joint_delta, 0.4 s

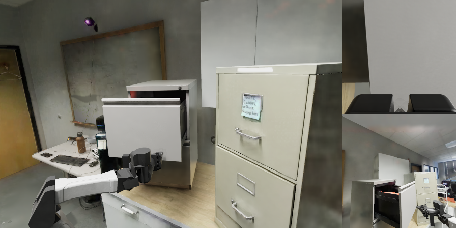R joints -29 68 60 8 -58 -89, 385 -77 397, 88 48 0, 1 -1 100, 0. Camera -272 -566 779, 82 53 -23, 53 -84 -5

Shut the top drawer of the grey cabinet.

R563566531527567493500
